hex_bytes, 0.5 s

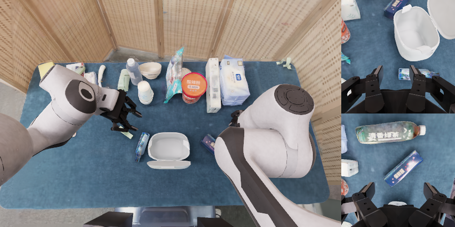R 228 630 141, 0 100 0, 8 0 -100, 85. L -131 686 217, 59 80 -15, -23 -1 -97, 46. Camera 839, 1 94 34, 100 -1 0

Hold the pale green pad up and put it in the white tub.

80080080080080080000159382462F6CE90E96B753
